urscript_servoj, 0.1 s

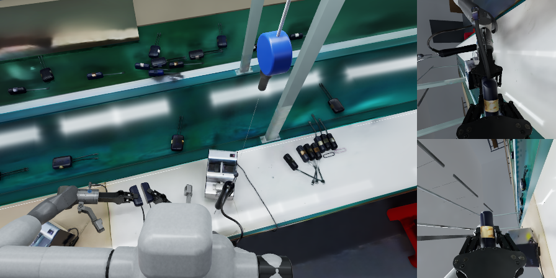R joints -4 8 -52 -84 102 16 27, 297 190 140, 48 85 23, -11 31 -94, 27. L joints -20 92 63 -99 66 -50 48, 268 242 158, 11 -93 -34, -13 32 -94, 28. Camera -35 -43 1296, 46 0 -89, 4 -100 2
servoj([-0.0729, 0.1470, -0.9070, -1.4577, 1.7776, 0.2786, 0.4699]) # right
rq_move(158) # right
servoj([-0.3568, 1.6081, 1.0928, -1.7259, 1.1507, -0.8653, 0.8395]) # left
rq_move(158) # left

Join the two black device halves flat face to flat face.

servoj([-0.0676, 0.1374, -0.9109, -1.4459, 1.7818, 0.2861, 0.4803]) # right
rq_move(214) # right
servoj([-0.3620, 1.6071, 1.0879, -1.7318, 1.1569, -0.8567, 0.8373]) # left
rq_move(212) # left
